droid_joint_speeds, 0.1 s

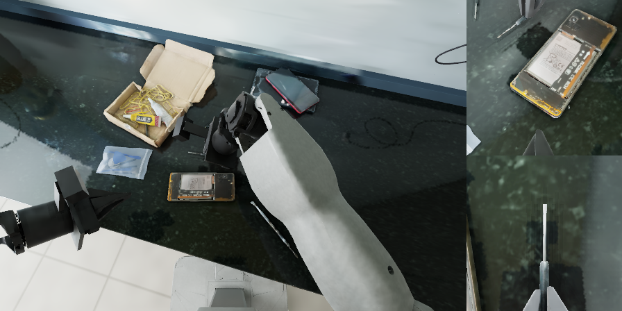R joints -4 -11 30 100 53 -39 79, 444 44 29, 6 42 -90, 99 -14 1, 4. L joints -39 39 2 -128 9 24 37, 319 193 109, 46 -65 -61, -81 -58 1, 0. Camera 240 -15 524, 38 0 -93, 2 -100 0

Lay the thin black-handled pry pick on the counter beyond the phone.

[0.00, 0.02, 0.02, -0.04, 0.02, 0.00, -0.03, 1.00, 0.01, 0.07, -0.02, -0.02, -0.04, 0.12, 0.00, 1.00]
